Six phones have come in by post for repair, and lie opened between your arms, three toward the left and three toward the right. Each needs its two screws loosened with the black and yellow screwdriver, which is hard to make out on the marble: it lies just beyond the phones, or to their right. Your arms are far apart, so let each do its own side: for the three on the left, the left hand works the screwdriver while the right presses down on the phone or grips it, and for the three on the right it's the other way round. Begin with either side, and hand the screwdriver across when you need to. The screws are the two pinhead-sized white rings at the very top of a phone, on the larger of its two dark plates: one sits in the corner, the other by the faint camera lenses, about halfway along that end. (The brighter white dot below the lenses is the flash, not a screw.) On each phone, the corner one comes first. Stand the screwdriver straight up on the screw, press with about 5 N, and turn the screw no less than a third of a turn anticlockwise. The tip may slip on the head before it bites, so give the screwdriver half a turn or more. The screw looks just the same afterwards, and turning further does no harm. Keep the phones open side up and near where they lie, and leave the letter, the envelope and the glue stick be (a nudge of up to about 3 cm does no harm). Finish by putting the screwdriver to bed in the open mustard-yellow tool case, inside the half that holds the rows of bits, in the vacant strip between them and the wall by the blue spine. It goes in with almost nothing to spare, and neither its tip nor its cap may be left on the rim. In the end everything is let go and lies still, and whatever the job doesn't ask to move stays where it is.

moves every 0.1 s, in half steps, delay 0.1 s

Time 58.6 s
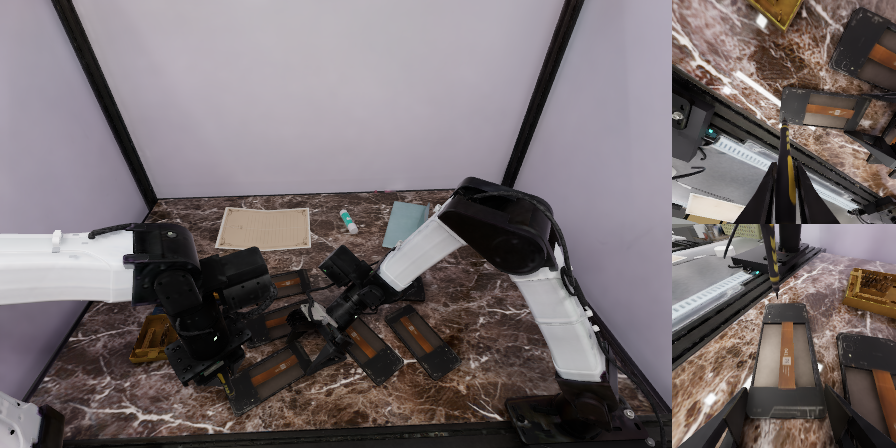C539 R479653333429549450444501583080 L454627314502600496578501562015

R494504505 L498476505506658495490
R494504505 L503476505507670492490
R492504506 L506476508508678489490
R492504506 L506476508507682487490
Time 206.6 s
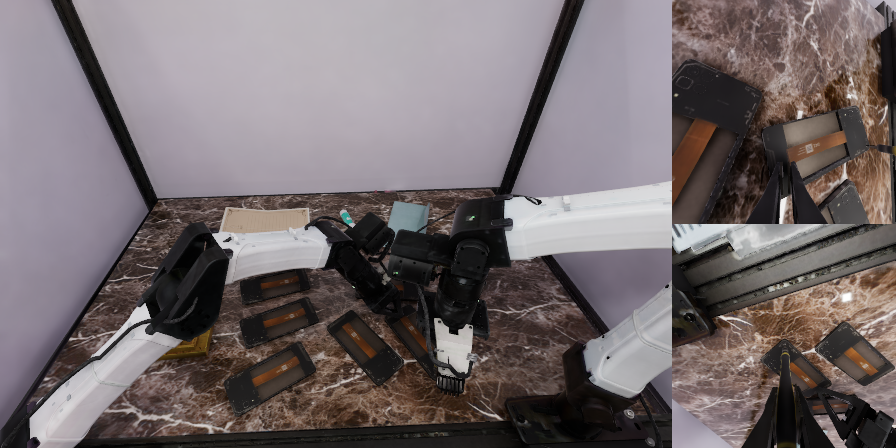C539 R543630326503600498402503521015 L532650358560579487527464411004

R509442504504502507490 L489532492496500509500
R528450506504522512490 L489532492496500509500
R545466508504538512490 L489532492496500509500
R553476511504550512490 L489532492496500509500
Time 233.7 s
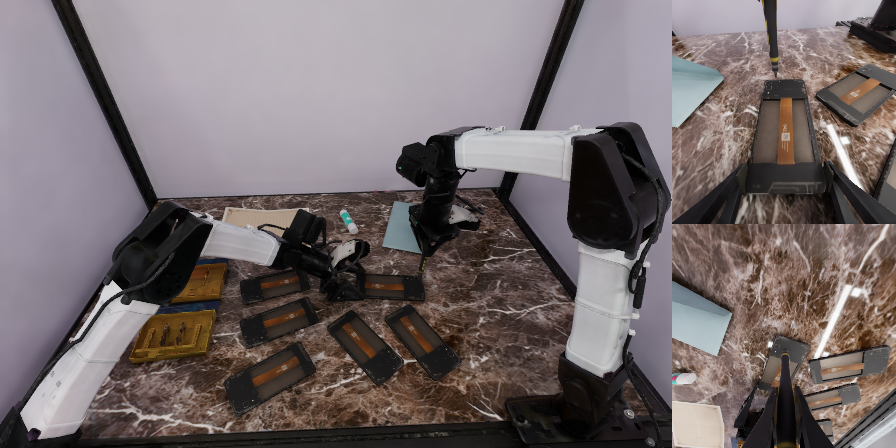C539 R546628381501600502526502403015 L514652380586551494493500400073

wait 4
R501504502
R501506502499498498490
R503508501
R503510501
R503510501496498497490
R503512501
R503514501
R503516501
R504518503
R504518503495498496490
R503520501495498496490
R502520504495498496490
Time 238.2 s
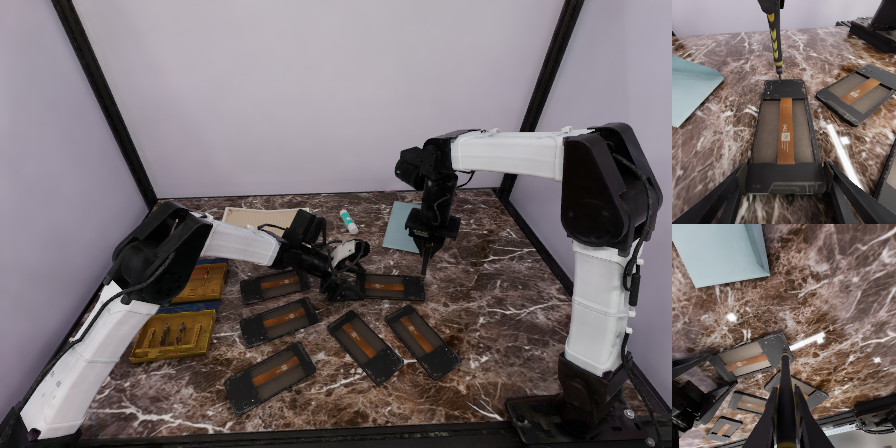C539 R547630380502600500595498469015 L514652380586551494493500400073

R497522499496324500490
R497522499496324500490
R497522499496324500490
R496522497496322500490
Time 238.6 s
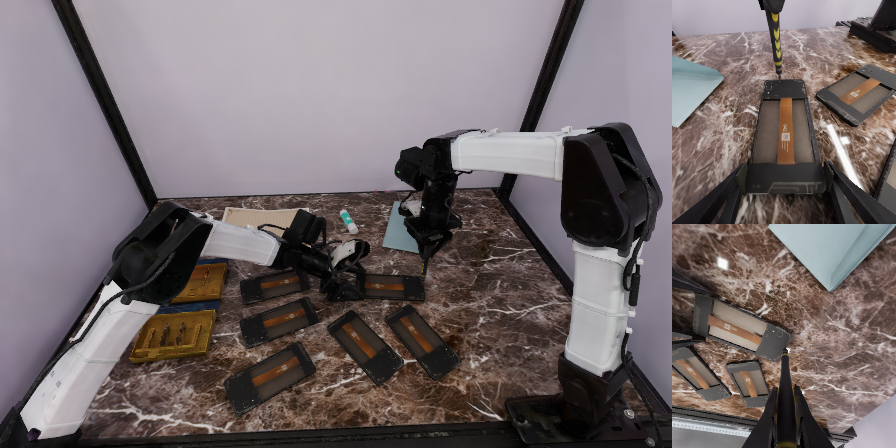C539 R547630380501600500588500547015 L514652380586551494493500400073

R496522497496322497490
R496522497496322497490
R498522496496322497490
R497522495496322497490
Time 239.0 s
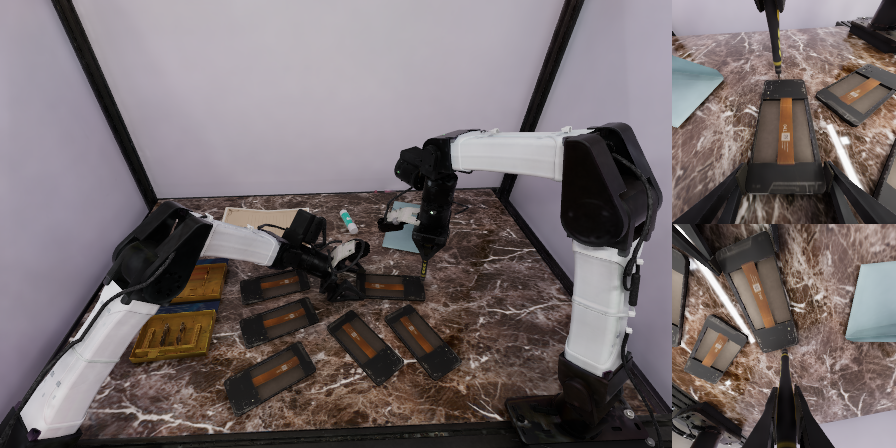C539 R547630381500600499526501597015 L514652380586551494493500400073

R499522494496320497490
R500522496496320497490
R500498496499368498490
R500474496499416498490
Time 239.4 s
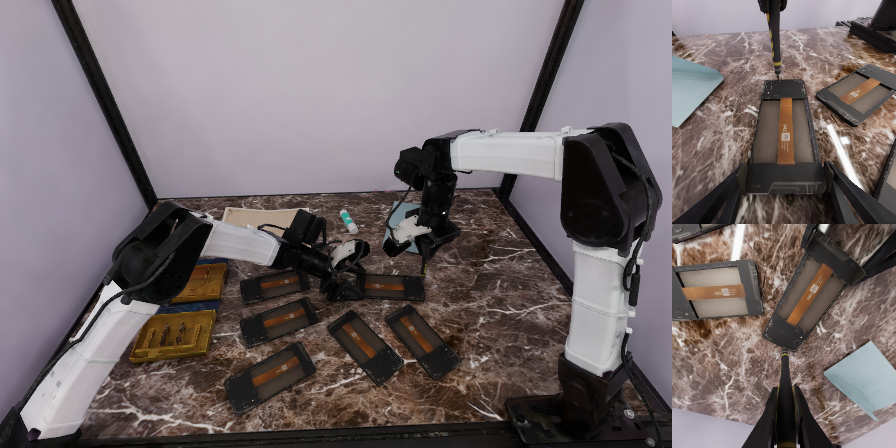C539 R547630381500600498448502585015 L514652380586551494493500400073

R501462497499456498490
R497450499501476497490
R499426498511488503490 L500500500500500500518
R496404493518492513490 L500500500500500500518
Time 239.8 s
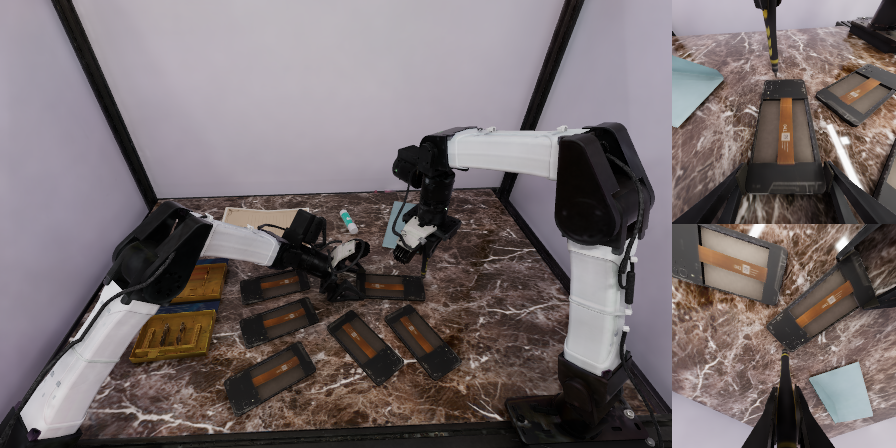C539 R547629382503600497428504570015 L514652380586551494493499400074

R496408488520496517490 L500500500502500499515
R494406488523496518490 L501502506
R494418489520498517490 L508472507506498495500
R494438488515498512490 L514442511507498487500
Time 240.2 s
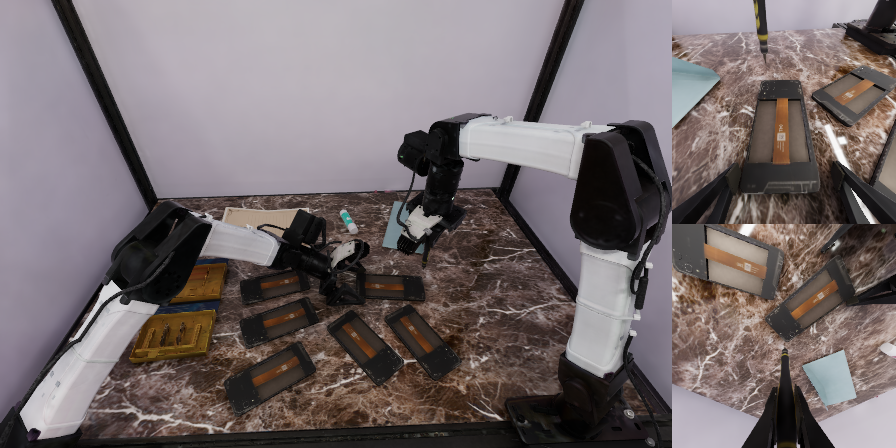C539 R548621382499600504427497568015 L514652379586551492492498400089

R494450488513498511490 L520414512509498482500
R494454488510498511490 L521408514510498481500
R494450488513498511490 L531382511512500471500
R494446488514498513490 L540354511515504463500
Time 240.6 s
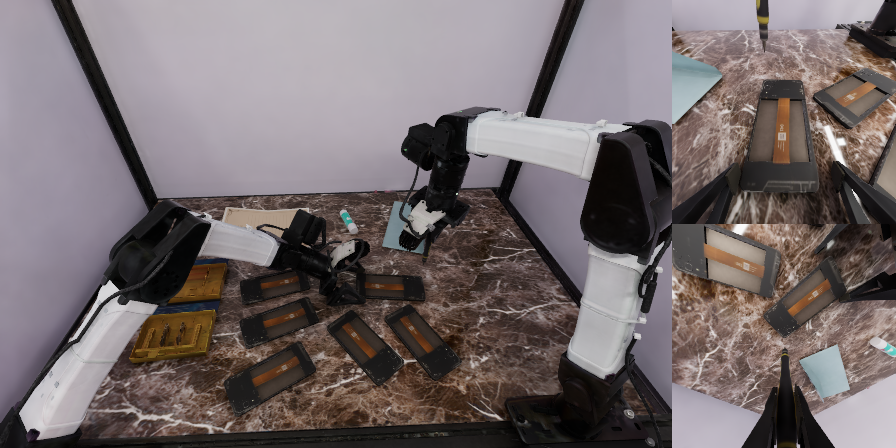C539 R548618382498600507427494568015 L514651379585551494495495400089

R494450488514498513490 L539356514518506461500
R494456488511498512490 L537358515522508464500
R492460489511498512490 L539354509523510461500
R490480489505498509490 L545336504522512455500
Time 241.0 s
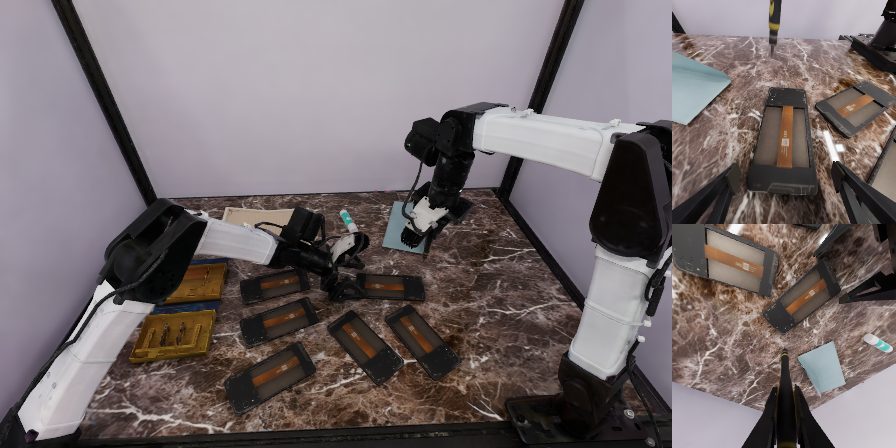C539 R548616382496599509427491568015 L514647380587549496499493400089

R490480489504498507490 L544344502523512457500
R490478489504498507490 L540354499524514460500
R489492492500498504490 L545340495524516456500
R489492492501498506490 L541352492523516458500
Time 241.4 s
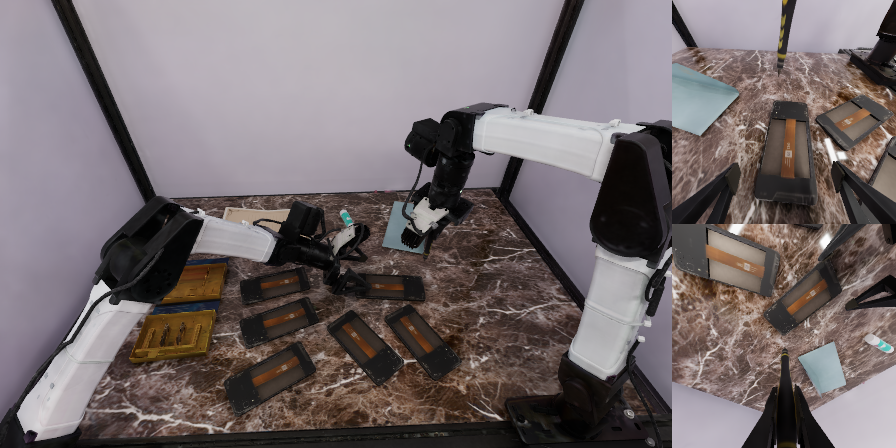C539 R548616382497600509427491568015 L516642381590544498501493400089

R489492492501498506490 L537360492524516460500
R487490493501498506490 L534360491525516462500
R478472491515496508490 L520366494517510468500
R466456491528496510490 L508370498509506473500
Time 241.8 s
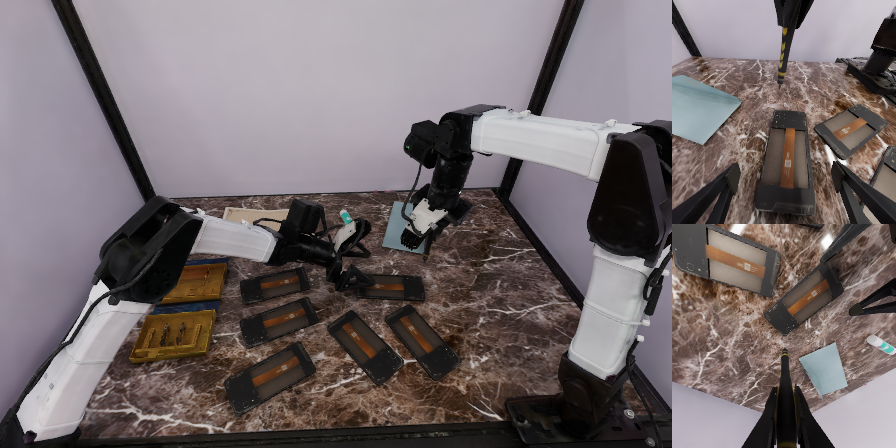C539 R548617382497600508427492568015 L518639381592540498501492400089

R448460491540494511490 L492372502498500479500
R428456492548494514490 L478372509489492483500
R420460499553500515490 L465380511480488488500
R418466507553504515490 L455388521478482491500
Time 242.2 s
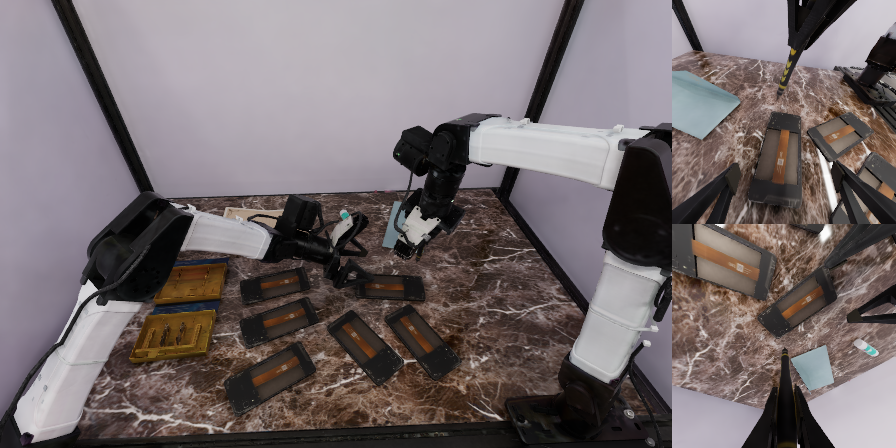C539 R542617380498598520423486562015 L515634380591541498506482402089

R418484511550506514490 L451394528477478494460
R418494516549508515490 L451404528475478495460
R416492517550508519490 L454406524473478496471
R414490517551510521490 L456408523473476496495
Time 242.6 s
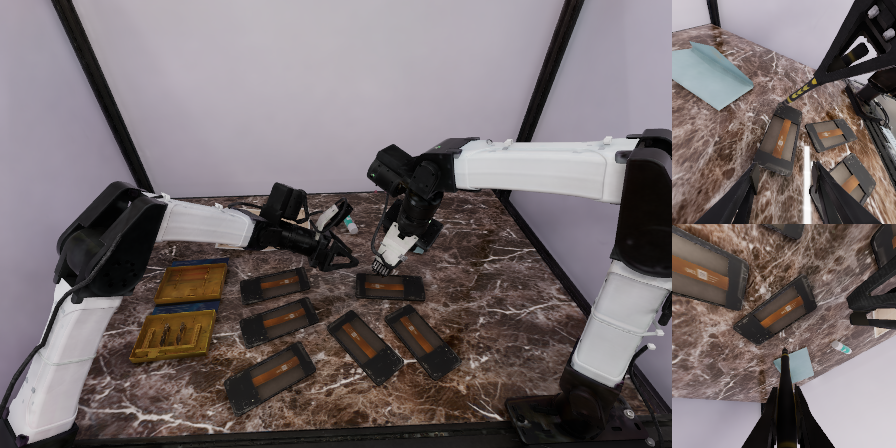C539 R532621379498593538421475555015 L506630382589546502521463409050

R412484517551510525490 L454414524473476496500
R412480517552510527490 L454418524473474496500
R413474516551512532490 L455422526471474497500
R412468517552512536490 L453428527471474497500
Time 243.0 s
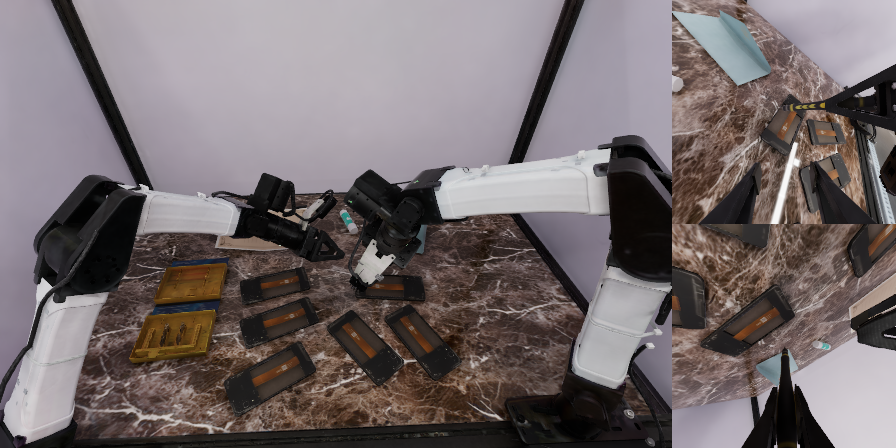C539 R522624379495585553421465550015 L499629384585553504535449422047

R411466515550512539490 L455430526471474497500
R410464513551512541490 L457426529471472497500
R410462513548514545490 L458418531475472495500
R411458510547514548490 L460410536477472494500
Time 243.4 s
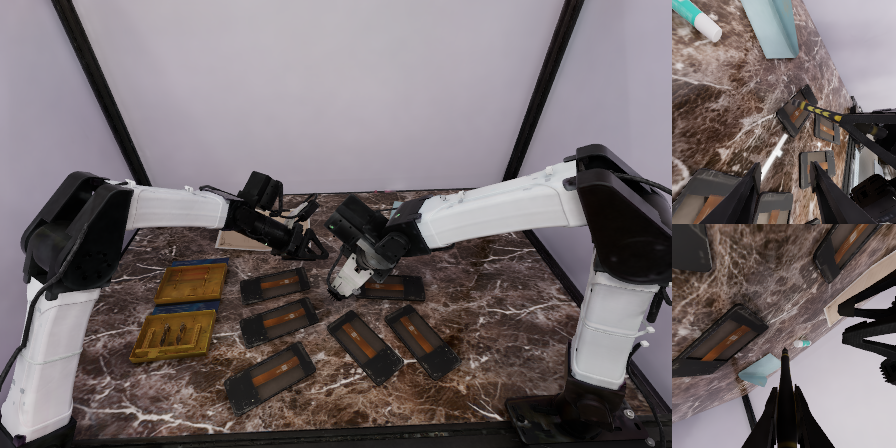C539 R510627379489571570425448541015 L488633385578563503554435447047

R411456510546514550490 L462406540478470493500
R412454508545514551490 L463404542481470494500
R412452505542514555490 L465404541481470494500
R411450503541514557490 L464402539481470494500
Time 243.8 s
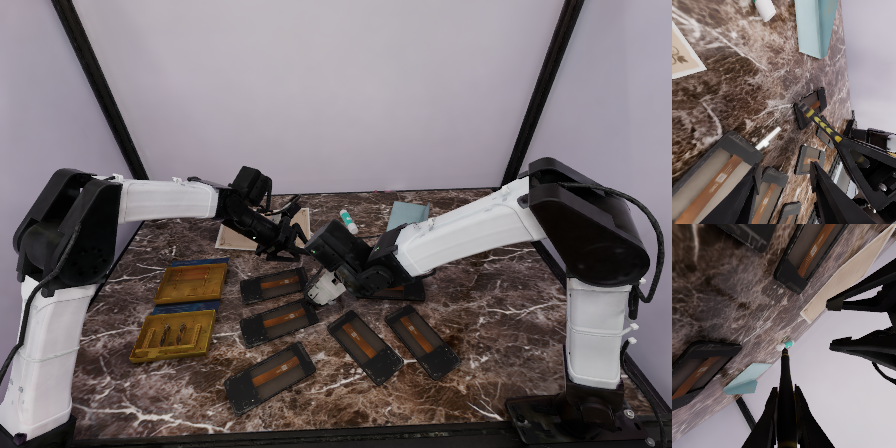C539 R499629380484556581432434532015 L479633388572569502567431473047

R413446502539514561490 L462400540481468494500
R412442500538514564490 L459402539481468494500
R411436501534514566490 L459408537481468494500
R409424502533512568490 L463412537484470495500
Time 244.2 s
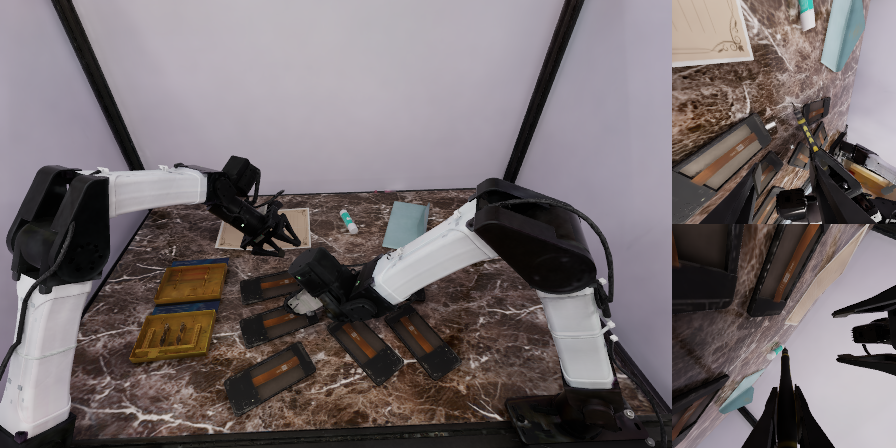C539 R491634380481543588440424525015 L472631390568573501573432495047

R422414502528510562490 L478420532492478493500
R432412499524510560490 L486430530495482491500
R441416499520508555490 L492440529498484492500
R444420497518508552490 L494444532500486491500
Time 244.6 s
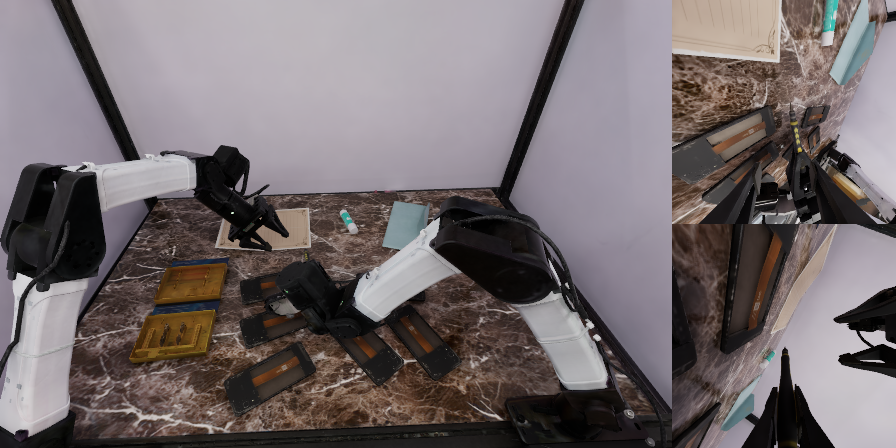C539 R482635380479531593453414518015 L465626392564576501575436516047

R449428493516506548490 L497446538502488490500
R455432492514504545490 L501454538503490489500
R459432490511504544490 L505464536505492488500
R466430491510502540490 L514474531508496489500
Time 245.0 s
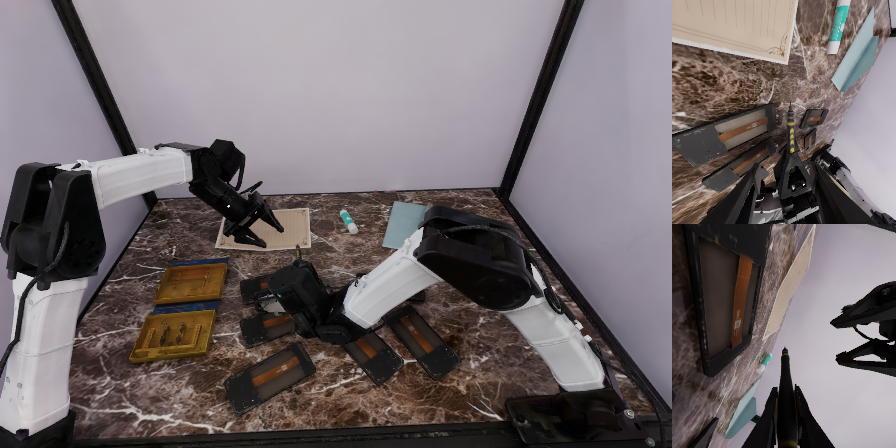C539 R477634381479523595463408514015 L462624392562578500575440527047

R470428491508502537490 L521474532511498487500
R473430491507500535490 L525476534516500487500
R475432491506500533490 L527472535518502486500
R475434491507500530490 L527470535518504486500
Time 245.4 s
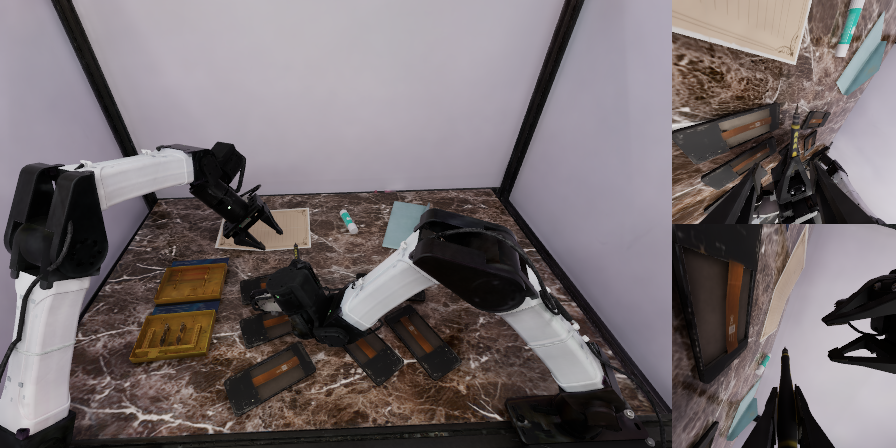C539 R476633381479521595465407513015 L462626392561579499575442532047

R475436491507500530490 L525470534519504485500
R478440491505500527490 L525466534519504485500
R486452494504500521490 L525462534521504484500
R495468498502500512490 L525460534521504484500
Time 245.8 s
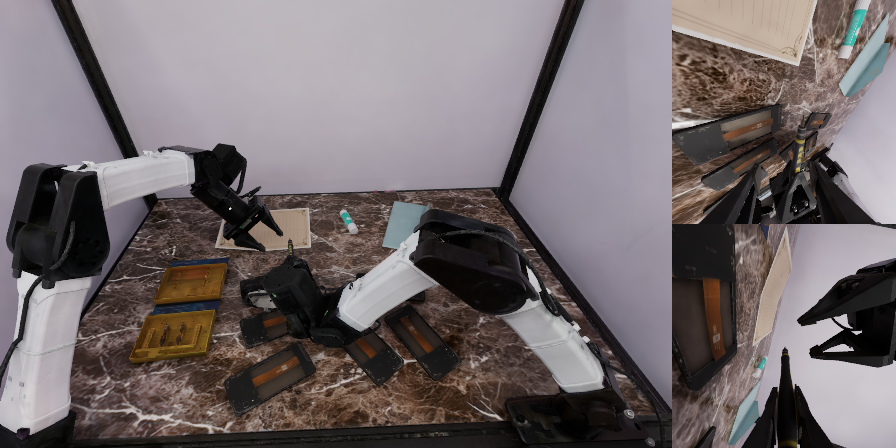C539 R473629380477518596474404511015 L462627392561579499575443533047

R501474502501500506490 L524462533519504485500
R501478502 L523464526515504485500
R501480502 L517474516510504488500
R501490502 L512488505505504493500
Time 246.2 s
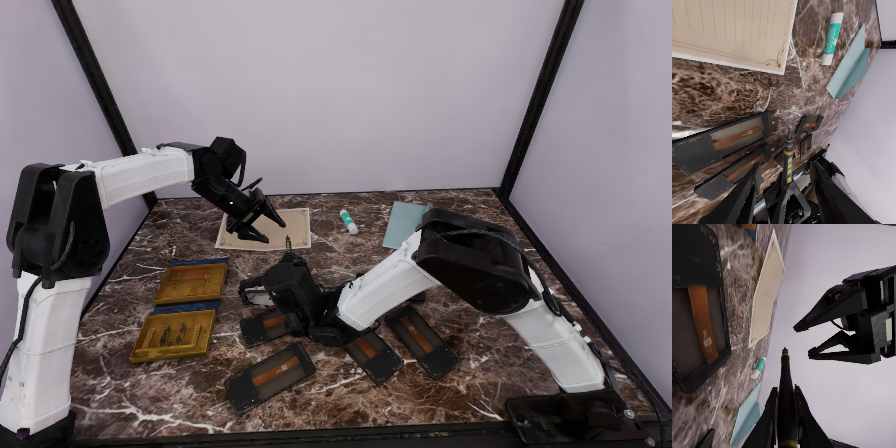C539 R472626379477516596478403511015 L464623397564577505573437528047

L505498497
R503508501 L501502497
R503510501 L500504496
R503510501 L500504496
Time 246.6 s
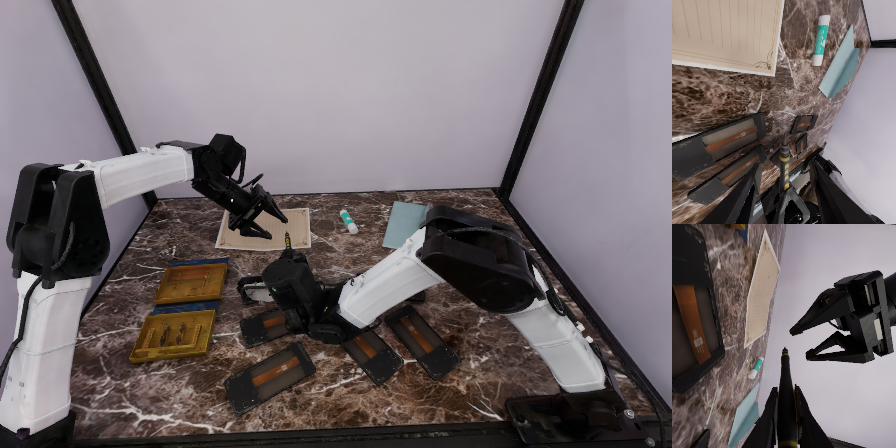C539 R472624379477515596480403510015 L465621397566575505571435527047

R503510501 L498504496
R500510500 L498504496
R500510500 L498504496
R500508500 L498504496
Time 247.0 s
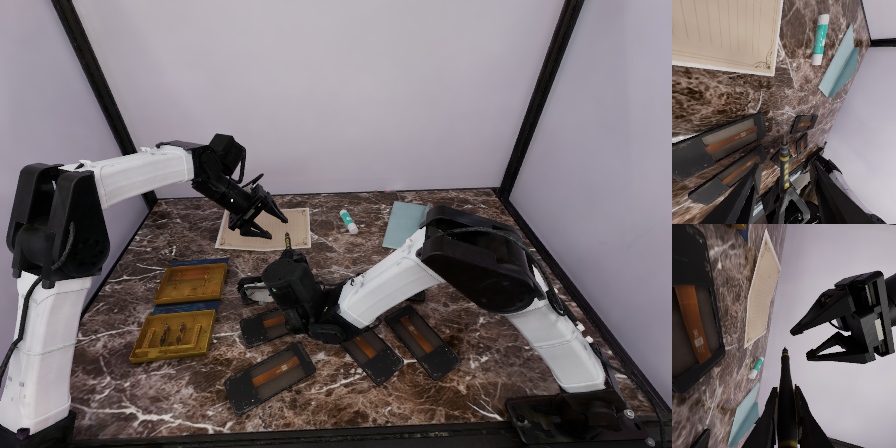C539 R472624379477515596479403511015 L465621397566574505571435526047

R500506500 L498504496
R500506500 L498504496
R499506498 L498504496
R500506500 L507514496
R499504498 L514522497
R500504500 L520528499
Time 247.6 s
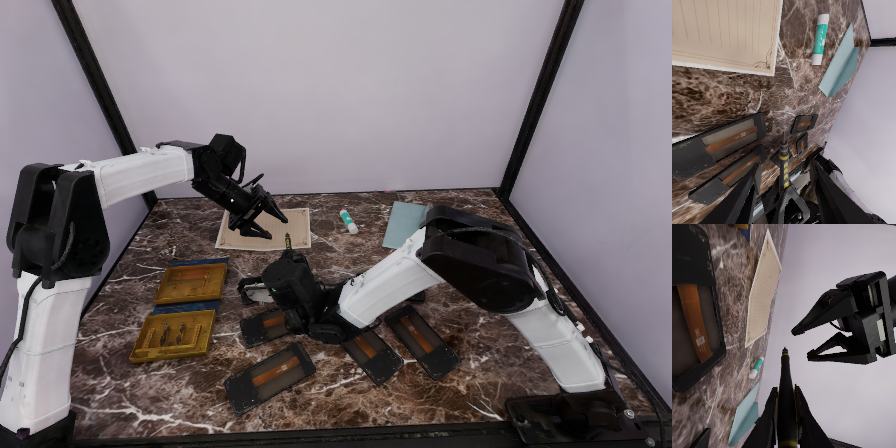C539 R473625379477516596478403511015 L465621397566575505571435526047

R500504500 L516526501
R500504500 L513526502500498500500
R500504500 L510524506
R499504498 L511524508
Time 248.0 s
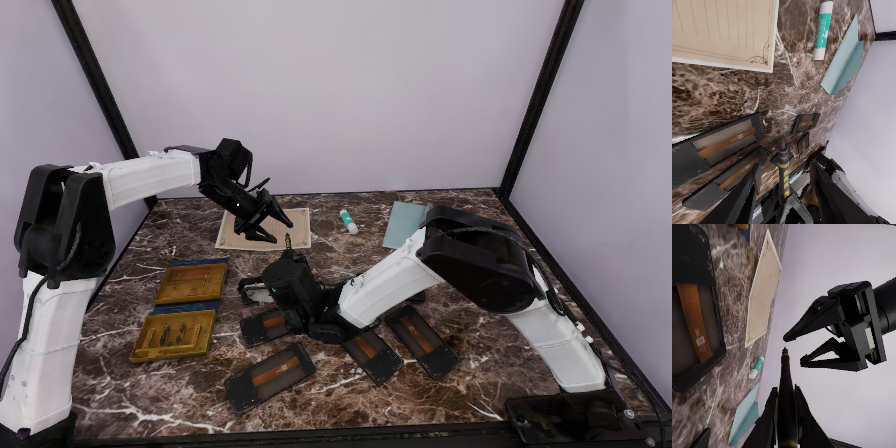C539 R473625379477516596478403511015 L468624396567575503572435524047

R500504500 L513522507
R499504498 L510520506
R500504500 L509520504500496500484
R500504500 L508518507501496502484
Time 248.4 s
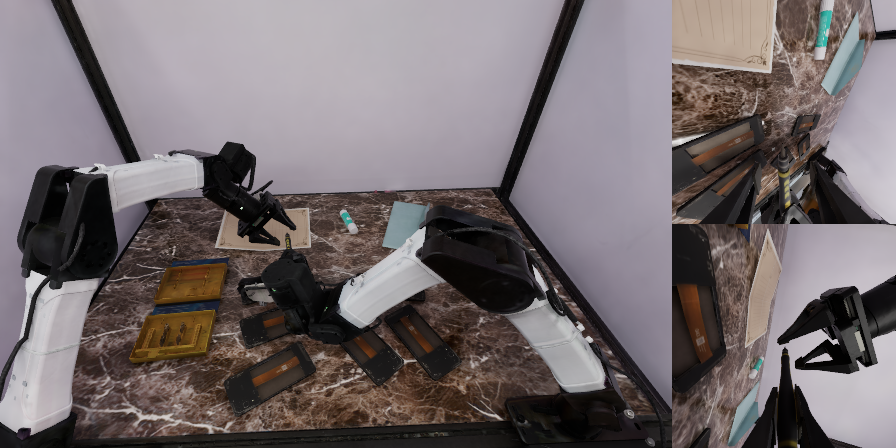C539 R473625379477516596478403511015 L469626396567574504572434523044

R500504500 L505516506501496502490
R500504500 L503514505
R500504500 L501512506
L498512505
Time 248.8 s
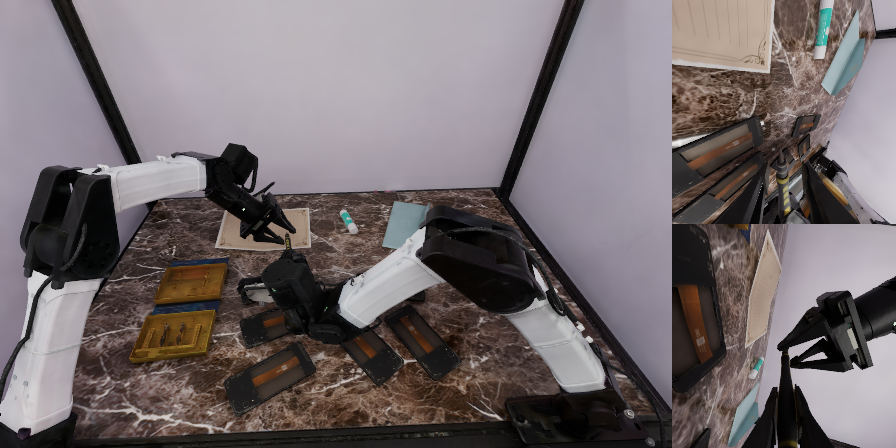C539 R472625379476516596478403511015 L470627396567574504571434523031

L498512505
L498510505
L498506505
L499504503
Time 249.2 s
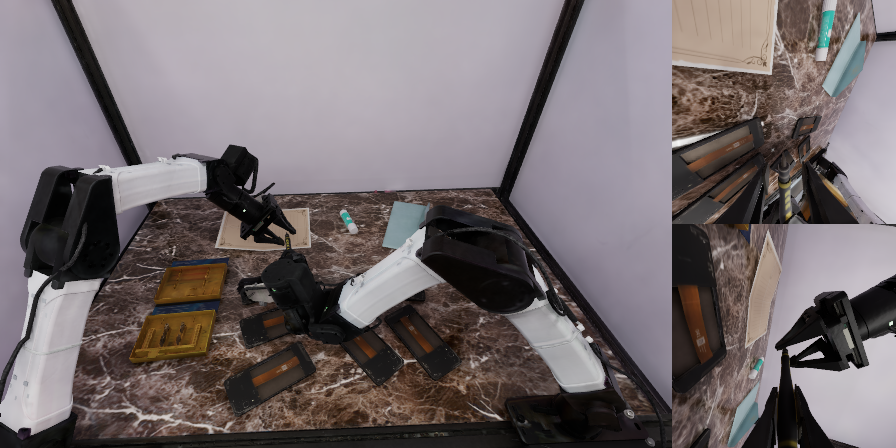C539 R472625379476516596478403511015 L470628397567574504571434524031

hold
hold
hold
hold
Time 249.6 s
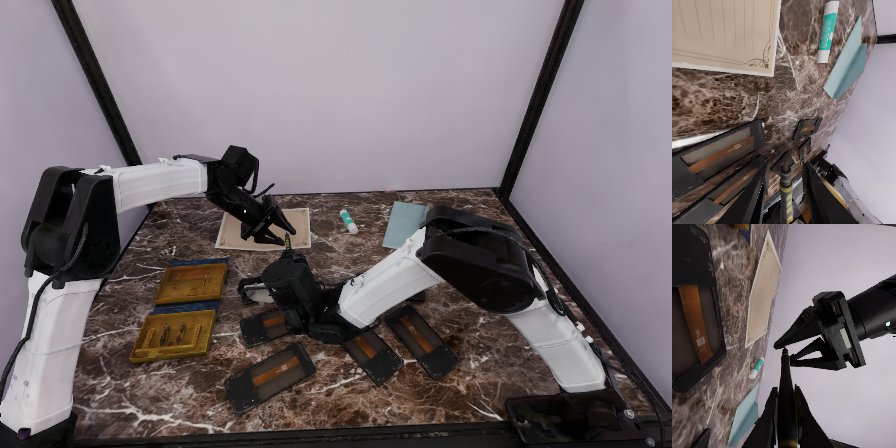C539 R472625379476516596478403511015 L470628397566575505572435525031

hold
L500498500499502498469
L500498500499500498469
L500498500499500498484
L500498500497500499490
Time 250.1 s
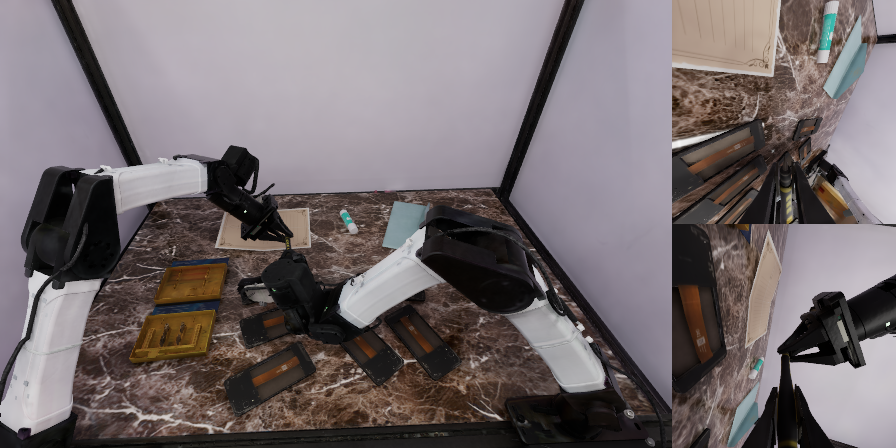C539 R472625379476516596478403511015 L470628397566575505572435524011

L500498500497500499490
L500498500497500499490
R500502500500500500538
R500502500500500500538
R500500500500500500532 L500496500
L501490502
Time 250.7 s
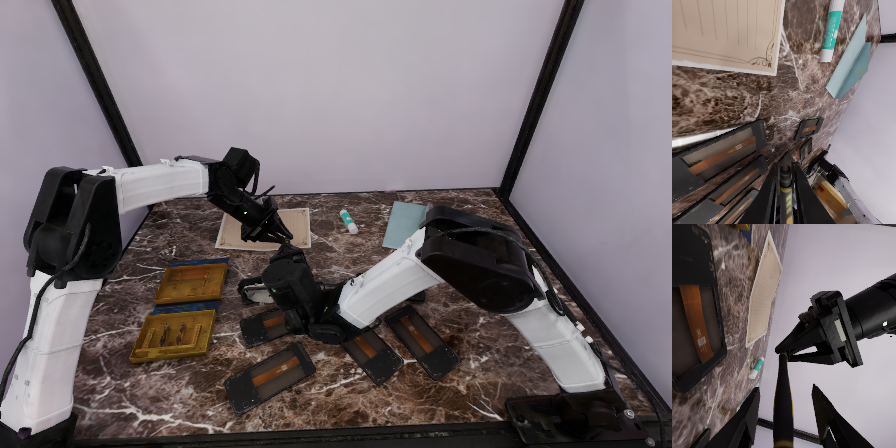C539 R472625379476516596478403511051 L470630397566575504572436526011

L502484504
L502486504
L501490502
R506478481501500506500 L502492499
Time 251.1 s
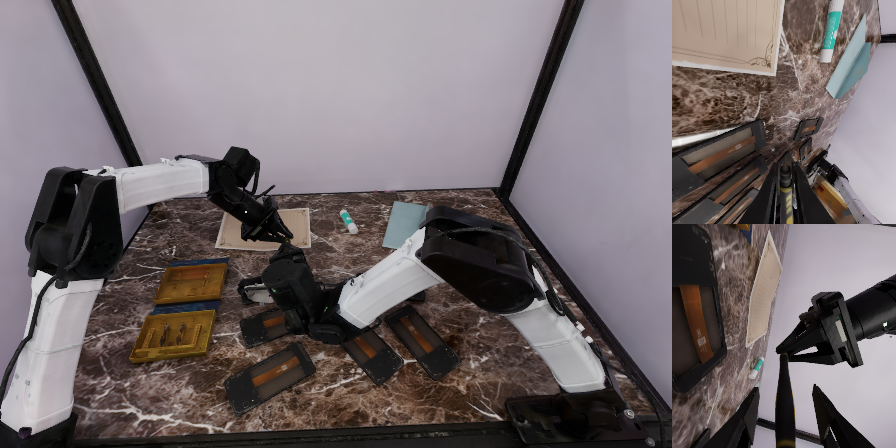C539 R472625379476516596478403511052 L470629397566575504572435525011

R510452463503500510500 L502494499
R513442460502502512500 L502494499
R514428436501500520500 L500494500
R518422423500500525500 L500494500
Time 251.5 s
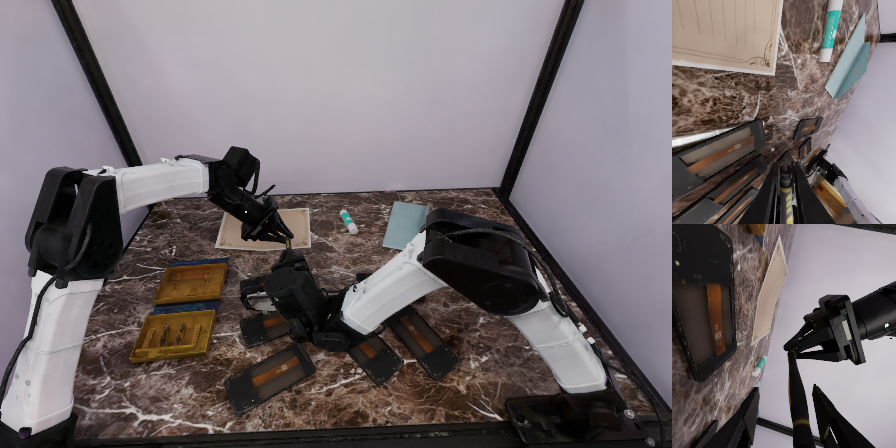C539 R473626375475517595476404511052 L470629397566575504572435525011

R521440442499502521500 L500494500
R521456449495502525500 L496482497507504501490
R523468458491500530500 L493470495513506502490
R527474461485494537500 L485460488521512505490
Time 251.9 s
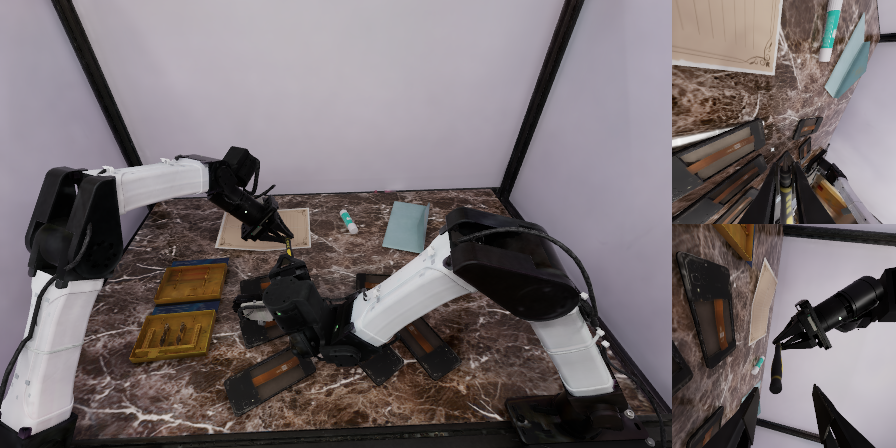C539 R474621365470516594483402511052 L470629397566575504572435525011

R522468464481490546500 L474452480528518510490
R510462463478486552500 L462462470534524518490
R502464465475482556500 L452482464533528525490
R501468463471480558500 L446506461533532533490
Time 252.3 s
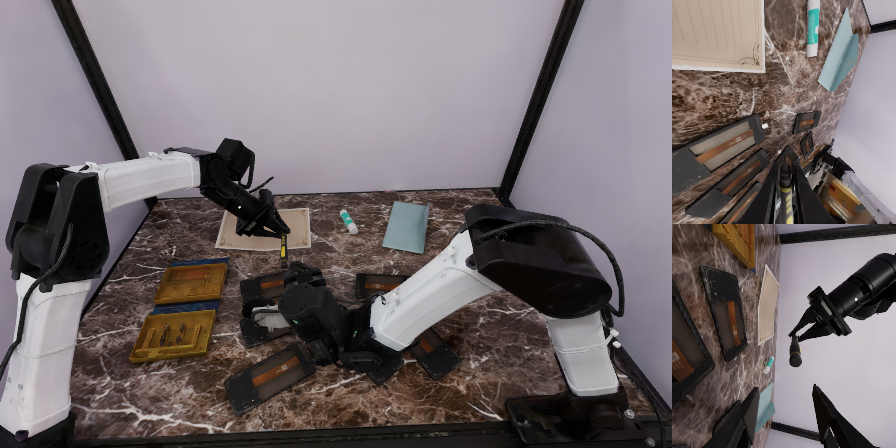C539 R479621361465519592495402519052 L469622394566575507574434513011

R499470462470480559500 L442520462532536535490
R496468462467480558500 L439526462531538538490
R495466460467480558500 L439522462531540538490
R495466460467480558500 L439516460530542536490
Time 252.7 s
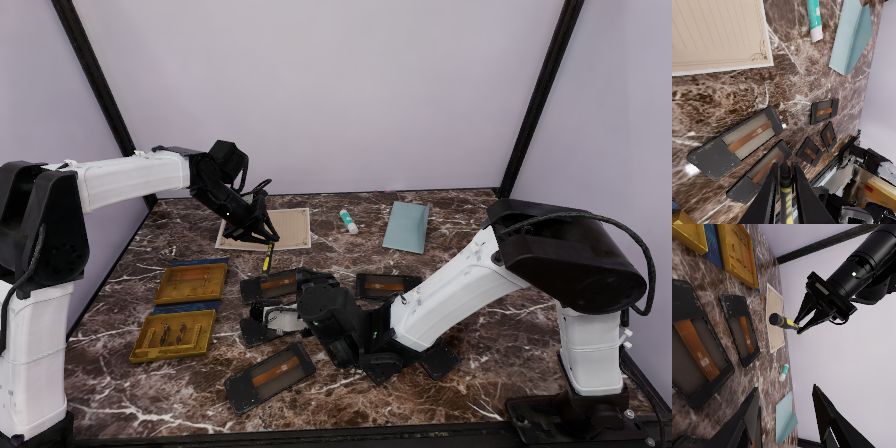C539 R480622357454523585511406532052 L463624389557582507582443493011

R497466459464480557500 L439514460528542537490
R494466458463480555500 L437514461527544538490
R494464458461480554500 L437516461525546539490
R494464458461480554500 L436518459524546537490
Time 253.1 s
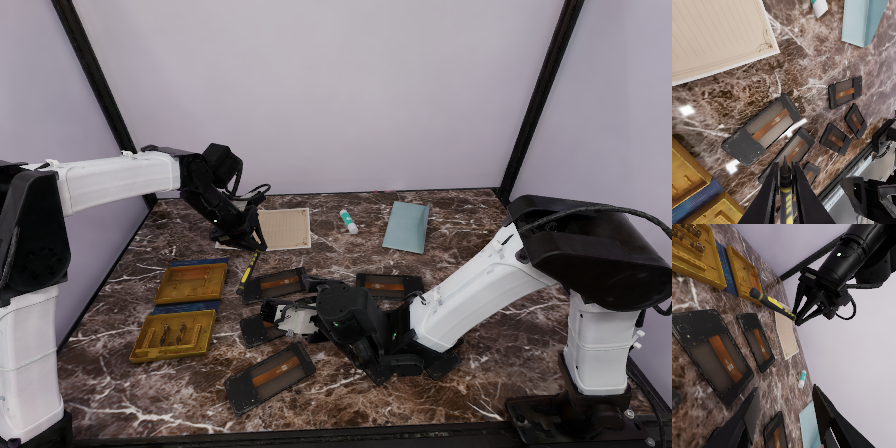C539 R482623352442526577525415547052 L457625383547588507585456471011

R497466459460480553500 L434520455522548538490
R498468461459482551500 L434520455520548539490
R498468461458482549500 L433516458519550540490
R499464462455482548500 L433518458516550539490
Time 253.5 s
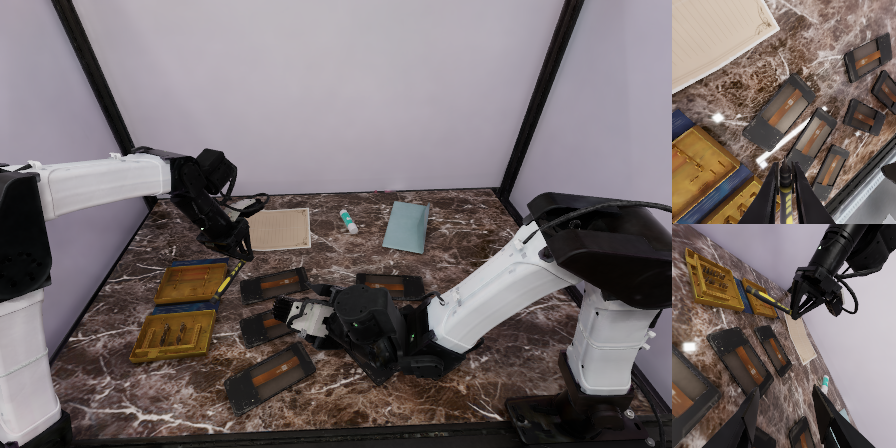C539 R483623347432528567534430563052 L450627378537593506581471450011

R499464462454482546500 L434518455514552540490
R499464462453482545500 L435520453511554539490
R500466466453484545500 L435518453511554539490
R501468468451484541500 L435518453510556540490
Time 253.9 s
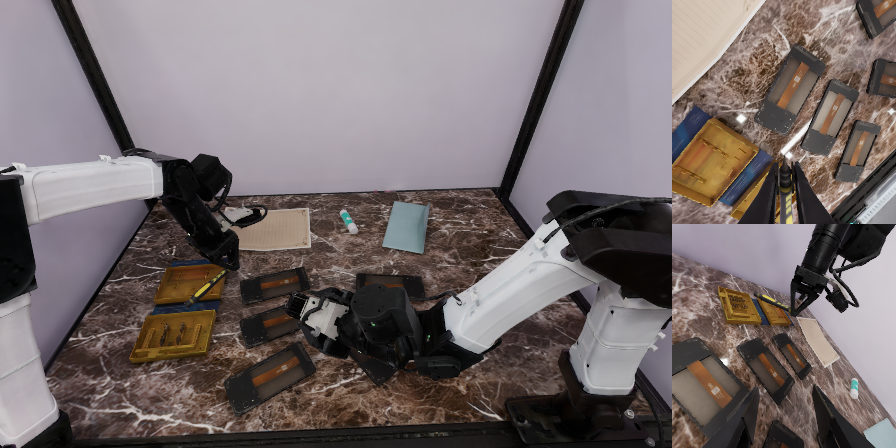C539 R483623341422529556537450578052 L443628373526597506571485431011

R501468468451484541500 L436518450507558539490
R500466466451482539500 L437516452505558540490
R502464465451482537500 L434518451502558539490
R501476468453484531500 L434518451501558540490
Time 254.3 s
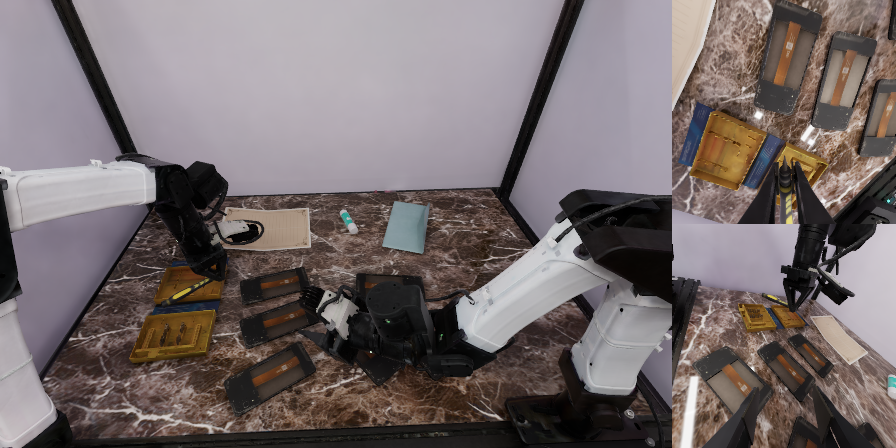C539 R485624337415530544537472589052 L437630367514599505553496416011

R500486469457486525500 L433518449500560538490
R499496476465488518500 L437526452495556539490
R499504480471492513500 L440536454492552536490
R496498488480496510500 L449546463490542532490
